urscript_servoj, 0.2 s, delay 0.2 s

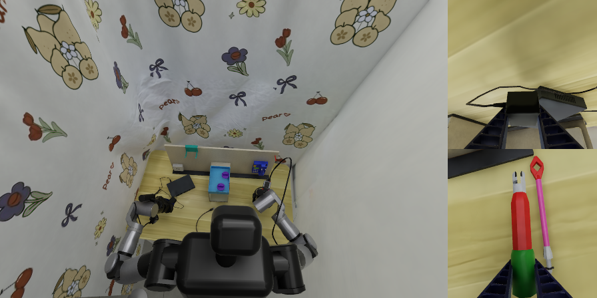R joints -22 -34 25 -112 -18 90 -36, 397 -235 61, 43 -11 -90, -27 -96 -1, 26. L joints 2 48 1 -106 59 63 -65, 359 322 55, 37 -25 -89, 55 84 0, 34. Camera -82 22 1413, 52 -1 -85, 2 -100 2
servoj([-0.3892, -0.5892, 0.4357, -1.9491, -0.3107, 1.5655, -0.6279]) # right
rq_move(191) # right
servoj([0.0412, 0.8374, 0.0108, -1.8557, 1.0357, 1.0967, -1.1294]) # left
rq_move(171) # left

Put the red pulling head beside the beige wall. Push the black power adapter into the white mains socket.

servoj([-0.2750, -0.6357, 0.3646, -2.0852, -0.2702, 1.6316, -0.5223]) # right
rq_move(255) # right
servoj([-0.0845, 0.7663, -0.0242, -1.8142, 0.8722, 1.1368, -1.3535]) # left
rq_move(255) # left
